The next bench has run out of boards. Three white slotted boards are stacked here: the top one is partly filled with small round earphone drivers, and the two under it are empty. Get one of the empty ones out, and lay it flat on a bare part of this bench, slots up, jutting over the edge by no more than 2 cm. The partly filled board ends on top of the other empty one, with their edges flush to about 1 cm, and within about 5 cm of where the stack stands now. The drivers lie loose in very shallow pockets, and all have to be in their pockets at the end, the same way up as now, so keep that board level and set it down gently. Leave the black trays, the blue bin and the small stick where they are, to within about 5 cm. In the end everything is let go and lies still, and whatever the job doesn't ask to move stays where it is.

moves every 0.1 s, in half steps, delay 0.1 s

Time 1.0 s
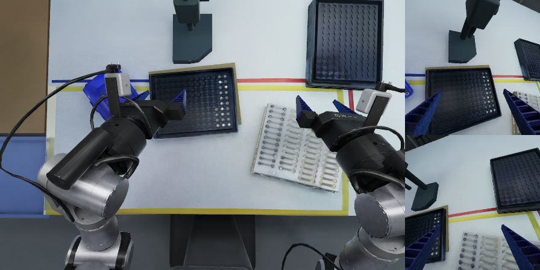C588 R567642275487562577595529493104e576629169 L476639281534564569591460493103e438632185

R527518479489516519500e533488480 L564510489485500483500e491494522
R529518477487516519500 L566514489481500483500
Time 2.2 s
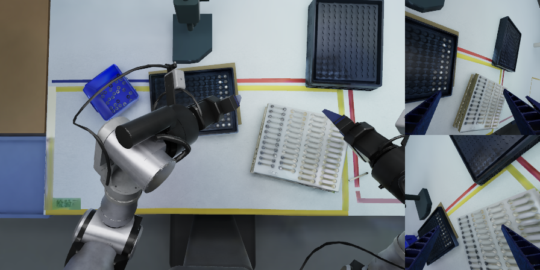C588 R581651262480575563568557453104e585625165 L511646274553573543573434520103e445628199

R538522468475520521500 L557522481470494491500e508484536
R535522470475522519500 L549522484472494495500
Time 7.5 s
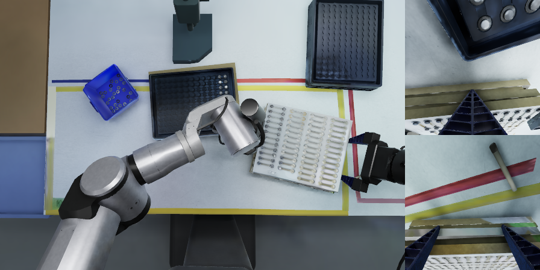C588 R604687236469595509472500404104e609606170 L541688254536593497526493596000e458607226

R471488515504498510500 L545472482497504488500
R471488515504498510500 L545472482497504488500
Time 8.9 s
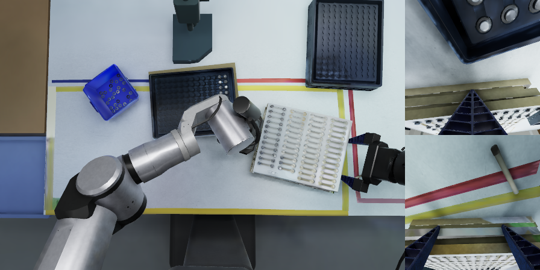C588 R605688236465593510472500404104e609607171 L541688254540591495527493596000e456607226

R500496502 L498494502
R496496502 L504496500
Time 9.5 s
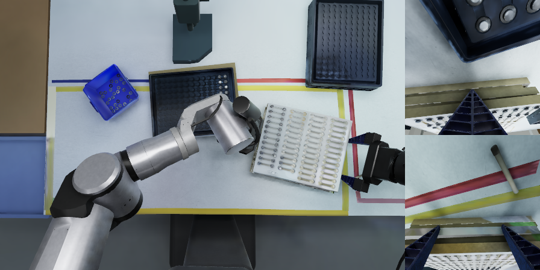C588 R605687236466594510472500404104e609606171 L541688254540592495527493596000e455605228

R476494509 L529486487
R473492513 L535482482e512484509
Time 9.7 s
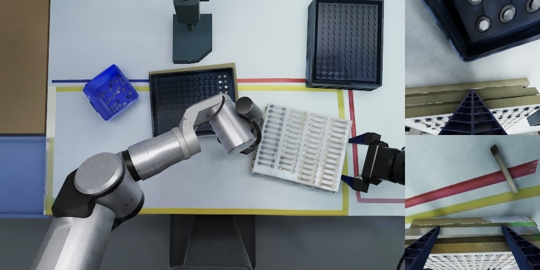C588 R605687236467594509472500404104e609606170 L541688254539592496527493596000e456605228

R469490514502498506500 L539480482500504494500e514482509
R469490514504496506500 L539480482500504492500
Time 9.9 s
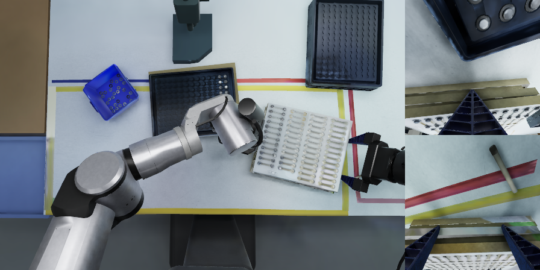C588 R605687236468594509472500404104e609606170 L541688254537593496526493596000e457604228

R467486516504496506500 L543474480500504490500
R465484518504498508500 L547470478500504490500
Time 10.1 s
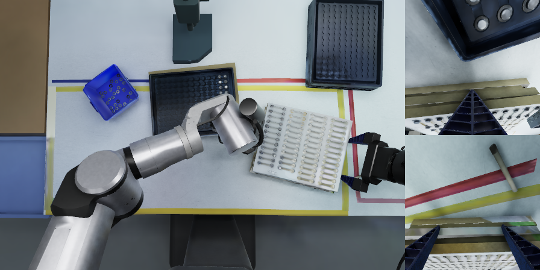C588 R604687236468594509472500404104e609606170 L541688255537593496527493596000e457603229

R467482516504496508500 L547466478500504490500
R467482514504496508500 L549464476497504488500
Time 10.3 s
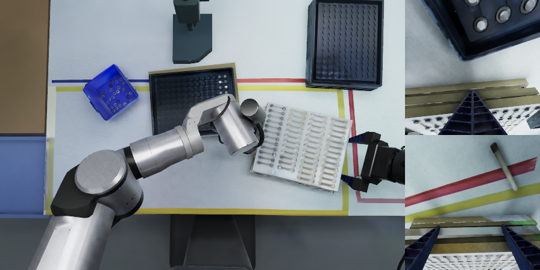C588 R604687236469595509472500404104e609606170 L540688255536593497527493596000e457602229

R467484514504498508500 L549468476497504488500
R467488514504498510500 L547470476497504488500e508488506
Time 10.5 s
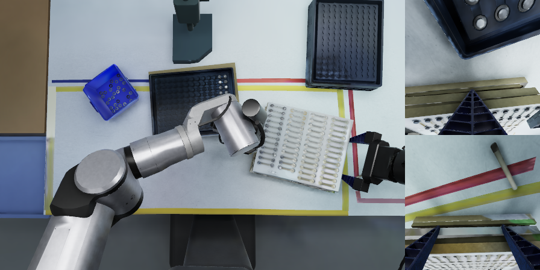C588 R604686236469595509472500404104e610606170 L541687255535593497527493596000e457602229

R467490514504496510500 L549472476497504488500e508488506
R467490514502498510500 L549472476497504486500
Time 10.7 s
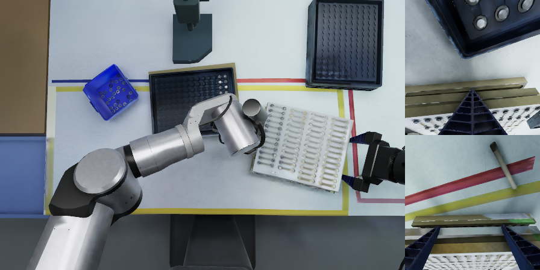C588 R604686236469595509472500404104e610606170 L540687255535594497527493596000e457601230

R467490514502498510500 L547474476497504486500
R467488516504498510500 L547474476497504488500
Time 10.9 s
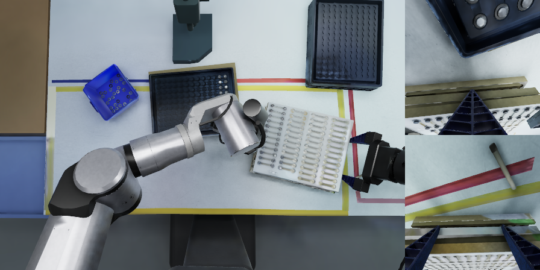C588 R604686236469595509472500404104e610606170 L541687255535594497527493596000e457601230

R467488516504496510500 L547474476497504488500
R467490516504496510500 L547474476497504488500
R464484510504496508500 L543470470497504488500
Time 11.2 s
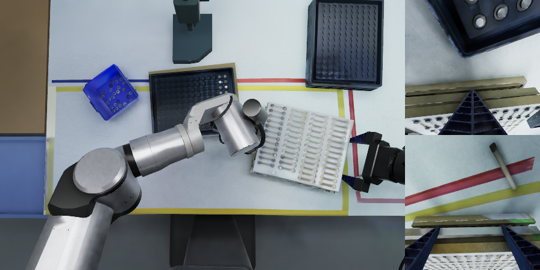C588 R604686236469595509472500404104e610606170 L541687255535594497527493596000e457601230

R462480506504498508500 L540464464497502488500
R458480498504494510500 L534462454497502488500
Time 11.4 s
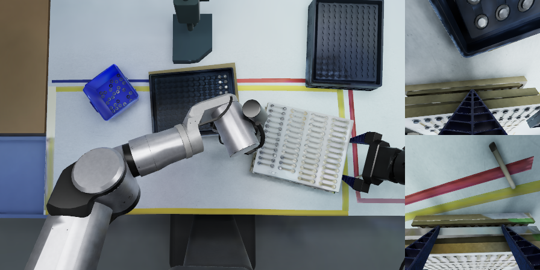C588 R604685236469595509472500404104e610606169 L540686254535594497526493596000e456600231

R454480492502492510500 L527462443497500486500
R443482485502490510500 L515468433497498488500
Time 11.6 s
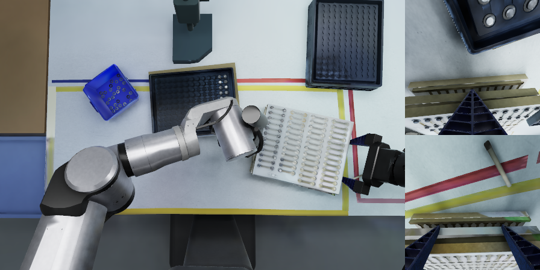C588 R603684234469595509473500404104e610606167 L539684252536593498524493597000e453600231

R437484481504490510500 L509470429497500488500
R427488478502490510500 L498472426497500488500
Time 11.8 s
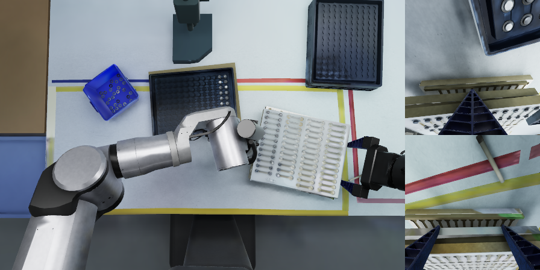C588 R601683232469595508476500403104e610605165 L536684248536593499522493597000e447601231

R419490478502488510500 L490474426497496488500
R435492489502490508500 L509474443497500488500
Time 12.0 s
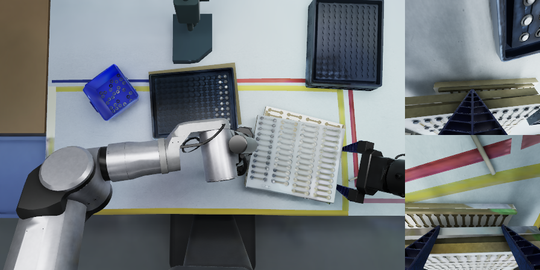C588 R598683229469595507477500403104e609605162 L533683244536593500520492598000e443601231

R433494489502492508500 L505474448497502486500
R417492488502490510500 L491474446497498486500
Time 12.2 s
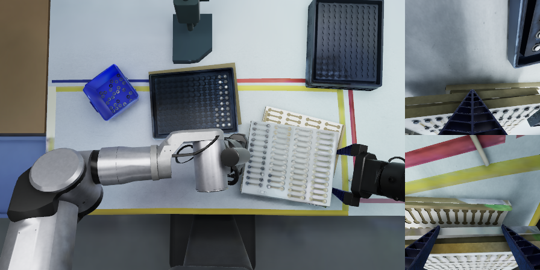C588 R593683227469595506481500402104e609606160 L528683239536593501517492598000e437602230

R421492488502490510500 L495478446497500488500
R421492490502490510500 L496474452497500488500
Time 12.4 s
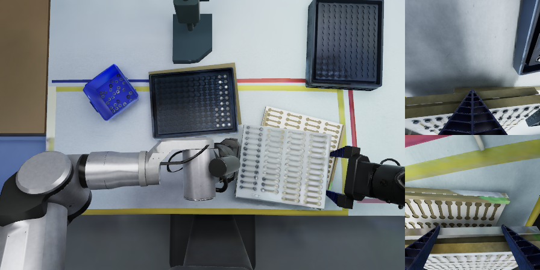C588 R588683225468595505483500401104e608606158 L523684236536593502515492599000e431603228

R409492488502490510500 L484472451497498488500
R411492490502492510500 L486476455497498488500
